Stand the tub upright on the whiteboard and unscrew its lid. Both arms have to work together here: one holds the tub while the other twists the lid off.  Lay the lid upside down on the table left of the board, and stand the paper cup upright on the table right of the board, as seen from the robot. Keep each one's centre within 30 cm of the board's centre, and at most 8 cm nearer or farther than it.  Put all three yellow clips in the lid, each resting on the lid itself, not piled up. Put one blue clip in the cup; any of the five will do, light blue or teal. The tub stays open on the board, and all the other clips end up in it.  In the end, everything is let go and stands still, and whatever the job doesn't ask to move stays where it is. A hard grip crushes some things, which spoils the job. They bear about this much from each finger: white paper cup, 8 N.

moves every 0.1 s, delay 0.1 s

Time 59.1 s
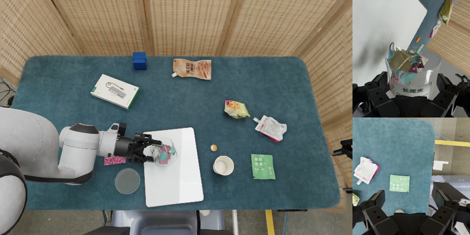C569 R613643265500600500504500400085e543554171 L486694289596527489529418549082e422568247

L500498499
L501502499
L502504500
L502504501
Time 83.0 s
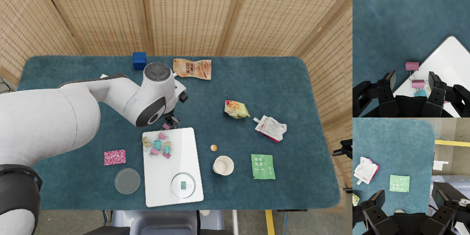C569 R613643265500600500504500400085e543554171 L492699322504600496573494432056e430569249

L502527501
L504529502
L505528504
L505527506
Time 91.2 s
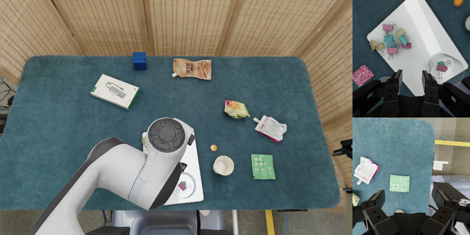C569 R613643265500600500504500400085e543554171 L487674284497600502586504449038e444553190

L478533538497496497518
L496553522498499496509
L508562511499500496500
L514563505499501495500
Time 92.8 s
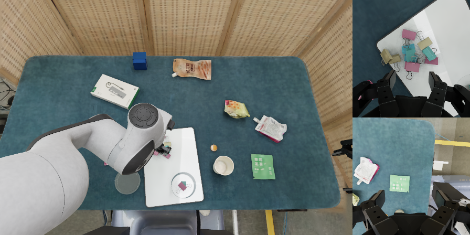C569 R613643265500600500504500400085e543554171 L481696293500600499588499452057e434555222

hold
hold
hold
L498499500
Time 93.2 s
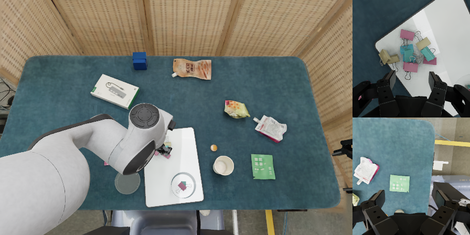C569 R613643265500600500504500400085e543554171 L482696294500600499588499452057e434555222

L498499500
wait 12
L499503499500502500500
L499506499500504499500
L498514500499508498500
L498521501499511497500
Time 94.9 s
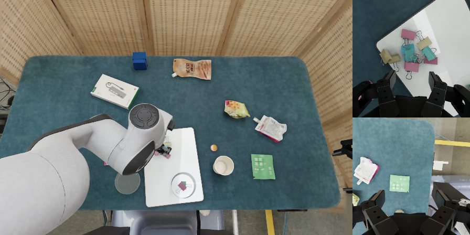C569 R613643265500600500504500400085e543554171 L481696293499600500587500451057e433555223

L500527501498510496500
L503531501498507496500
L506531500498505496500
L508529500498503496500
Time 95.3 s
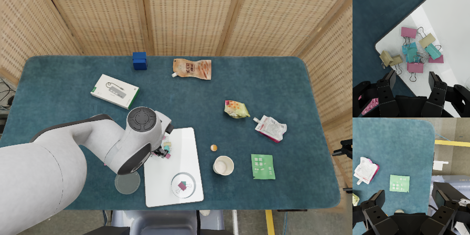C569 R613643265500600500504500400085e543554171 L479702293500600499583500444057e431557228

L509522501498501497500
L509515502499500497500
L508509505
L508505506
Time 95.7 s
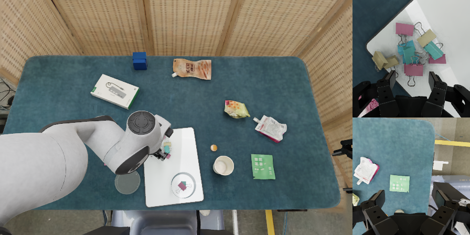C569 R613643265500600500504500400085e543554171 L479707292501600498582498443057e430559233

L507504506
L507504505
L507504505500499498460
L506504504499499499460
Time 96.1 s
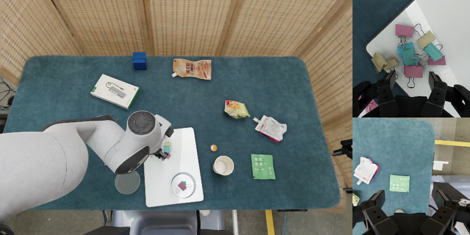C569 R613643265500600500504500400085e543554171 L480707293502600499582498443053e430560234

L504504503499500499460
L502503502499500499460
L501501500500500500466
L500501499500500500471
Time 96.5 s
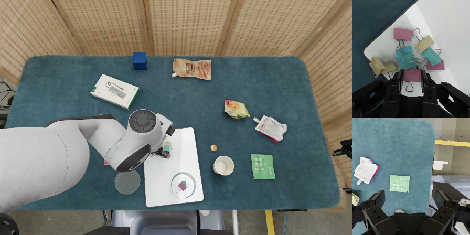C569 R613643265500600500504500400085e543554171 L481708294503600498582497443029e429560236

L499501498500500500471
L499501498499500500471
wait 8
L499485498
L500469498
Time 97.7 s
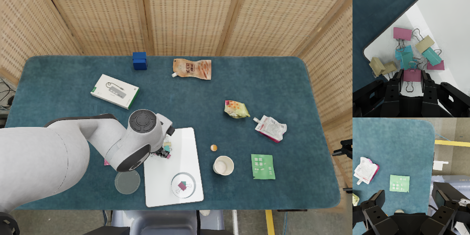C569 R613643265500600500504500400085e543554171 L482708294503600498583496444029e430560234

L509445486
L515425476502502503490
L527432456505503506490
L535448438507504510490
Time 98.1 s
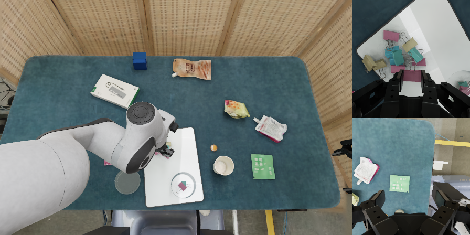C569 R613643265500600500504500400085e543554171 L491693289510599493583487446029e434556221

L539470426507503511490
L540485423507503510490
L529493439506500508490
L520496455504499506490
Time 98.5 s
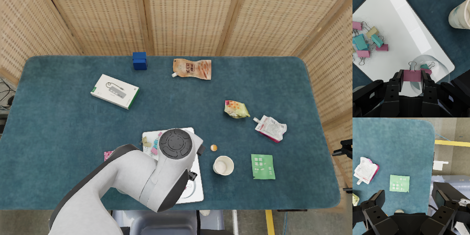C569 R613643265500600500504500400085e543554171 L507687266504600497581495442029e445553198

L506498476503498504490
L497499491502498503490
L491510498502498503490
L491521499501498503490
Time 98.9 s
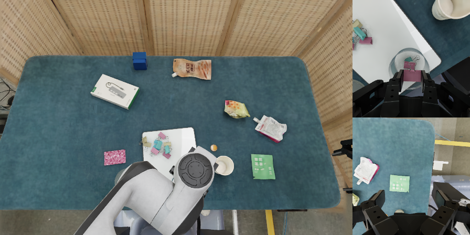C569 R613643265500600500504500400085e543554171 L511686260502600498581497442029e446553194

L492534500501498503490
L495544500
L500541499
L505537496497498495490e466512598
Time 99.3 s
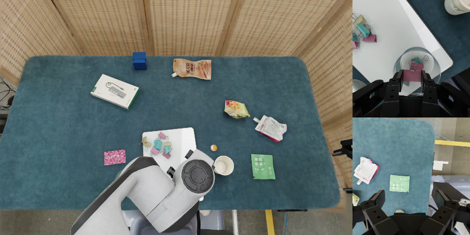C569 R613643265500600500504500400085e543554171 L507695262495600503581506442029e444554206

L506530493496498495490e476512573
L505522490495498496490
L505511492498499498490
L505501498
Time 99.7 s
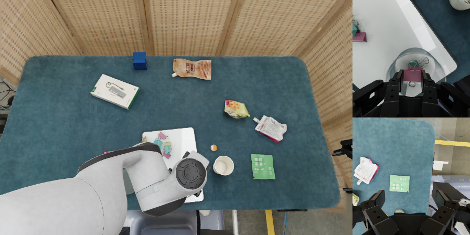C569 R613643265500600500504500400085e543554171 L508703260500600497582498443029e438556224

L504497502503500500490
L502496504503500500490
L500497504503500501490
L497498504
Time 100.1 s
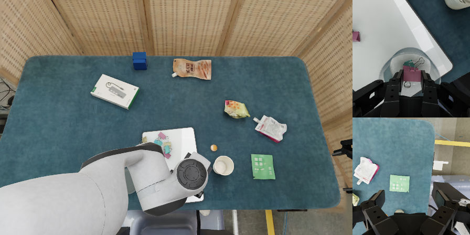C569 R613643265500600500504500400085e543554171 L510702260501600498582498443029e438556226

L497499503
L497499501
L497500500
L498501499
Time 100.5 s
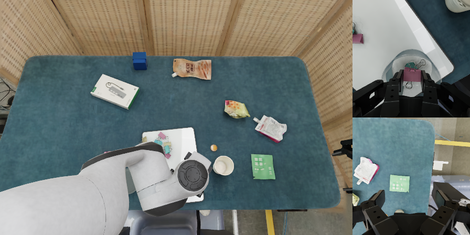C569 R613643265500600500504500400085e543554171 L509702261500600500582500443029e438556225

L498501498
L498501498
L498501498
L499501498
hold
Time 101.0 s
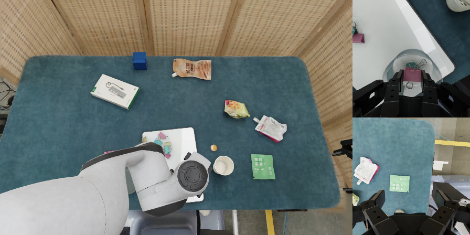C569 R613643265500600500504500400085e543554171 L509702260500600500582500443029e438556224

hold
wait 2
L500499500500500500514
L500499500500500500506
L500481500500500500506
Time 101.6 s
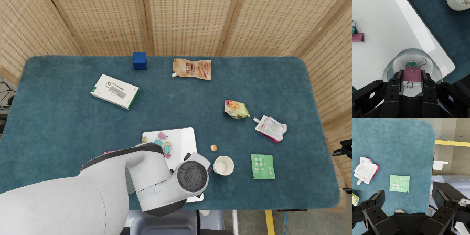C569 R613643265500600500504500400085e543554171 L509702260500600500582500443036e439555222

L500463500
L491436508e537492357
L479415515503502503500e531500338
L460417534504502501500e522503363
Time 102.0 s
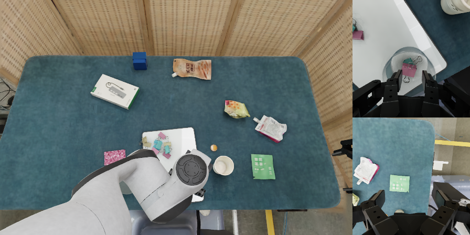C569 R613643265500600500504500400085e543554171 L507695260500600494585497447035e442554208

L451422550506501498500e510505399
L438442563505500496500
L427471565501499496500
L433497554496499496511
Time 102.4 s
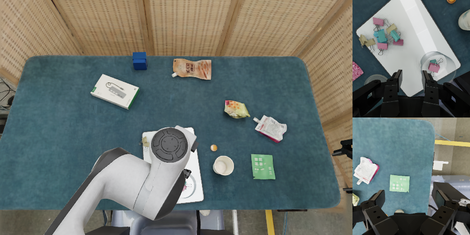C569 R613643265500600500504500400085e543554171 L491674278501600503586500449035e445554186

L443513544493499496511
L467538526494501497507
L489557514495503497500
L504564506497504497500
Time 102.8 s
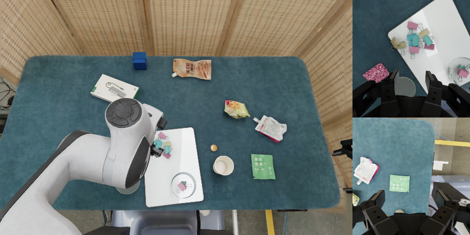C569 R613643265500600500504500400085e543554171 L474679289502600500588498452045e443553195

L510565501497503497500
L511546500497501496500
L511527502497501496500
L508513503498500496500
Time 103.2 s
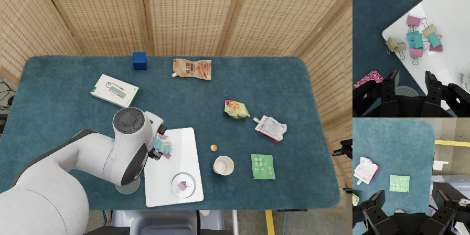C569 R613643265500600500504500400085e543554171 L475694288503600497587496450045e438553211

L507505505
L506501506
L506501505
L505502504
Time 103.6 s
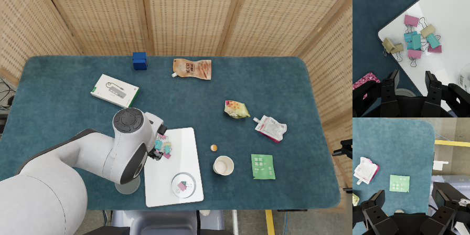C569 R613643265500600500504500400085e543554171 L476695289504600497587496450045e436553215

L503503502
L501503501
hold
hold
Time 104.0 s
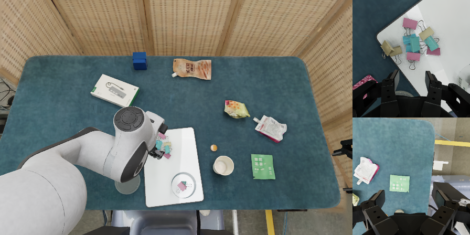C569 R613643265500600500504500400085e543554171 L477696290505600497587494450045e436553216

hold
hold
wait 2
L500502500501502501490
L500504500501503501490
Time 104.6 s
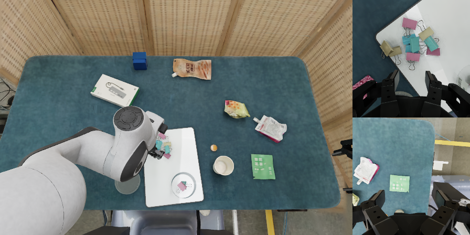C569 R613643265500600500504500400085e543554171 L477696290505600497586494450042e435554218

L500513500500504501494
L501521500500505500500
L501526499499504499500
L501529499498502498500
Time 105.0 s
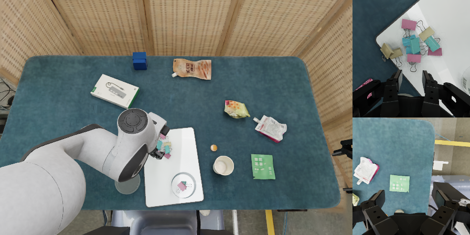C569 R613643265500600500504500400085e543554171 L477699290502600499583497445035e433555222

L502529498498500498500
L503527498
L504520498
L504514499
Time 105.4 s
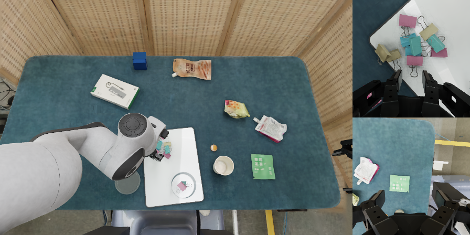C569 R613643265500600500504500400085e543554171 L477706290504600498583496444035e429557230

L502507501
L501504502
L500502502
L500501502
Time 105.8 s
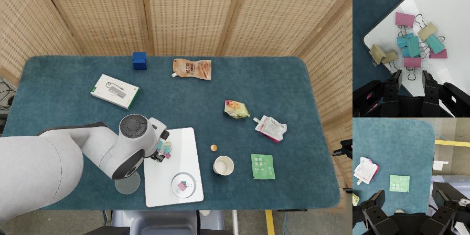C569 R613643265500600500504500400085e543554171 L477708290505600497583495444035e429559233

hold
L499502501
L499502500499499501465
L500501500499500500465
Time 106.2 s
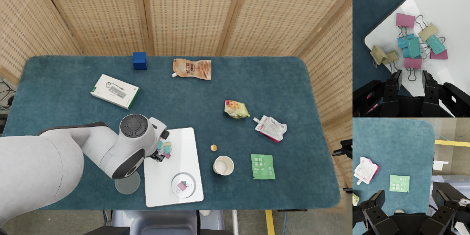C569 R613643265500600500504500400085e543554171 L477708290504600497583495445031e429559233

L500501500499500500469
L500500500500500500478
L499500500500500500485
L500500499500500500485
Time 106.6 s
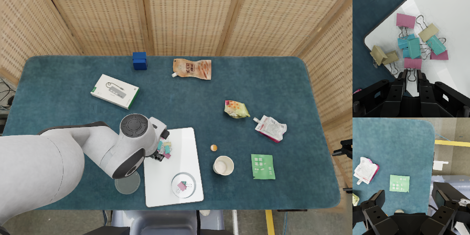C569 R613643265500600500504500400085e543554171 L478708290504600497583495445016e429558232

L500500499500500500485
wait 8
L500481499
L501461498
L508440489
L505443485502502504490
L511430472503503507490
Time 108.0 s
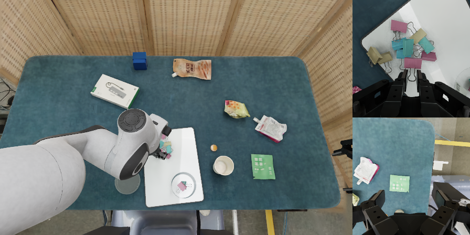C569 R613643265500600500504500400085e543554171 L483698289510599495584489447016e434555220

L528446451504504509490
L544460434505504509490
L552478427505503508490
L550491425504501508490e516510427
